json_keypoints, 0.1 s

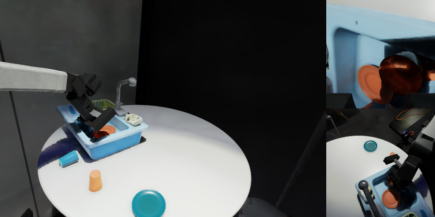R 579 158 89, 52 -3 -86, -85 5 -52, 22. Camera 193 -361 431, 82 44 -36, 52 -85 13
{"arm": {"points": [517.3, 161.2, 191.9, 597.4, 156.5, 100.2, 561.4, 158.8, 78.3]}}

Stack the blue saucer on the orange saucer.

{"arm": {"points": [502.8, 159.7, 231.2, 587.7, 156.3, 144.0, 553.4, 158.7, 120.4]}}
